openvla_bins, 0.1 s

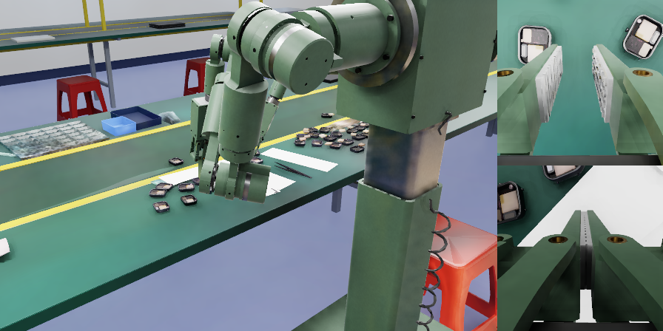R -19 15 1389, -40 91 13, 9 -10 99, 0. L -108 20 1234, -11 82 56, 86 -21 47, 24. Camera 584, 0 -92 -39

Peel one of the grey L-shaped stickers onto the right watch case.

128 128 128 128 128 128 0 128 128 128 128 128 128 77
